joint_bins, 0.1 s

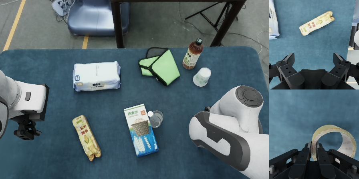R joints -6 -11 -12 -166 -6 154 25, 326 -350 93, -3 0 -100, -99 -14 3, 9. L joints 0 -40 -1 -154 0 113 45, 331 251 299, -1 1 -100, -100 0 1, 85. Camera 167 -51 885, 40 0 -92, -4 -100 -1

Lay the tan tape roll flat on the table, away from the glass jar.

126 131 126 126 127 133 126 0 128 128 128 128 128 128 128 255
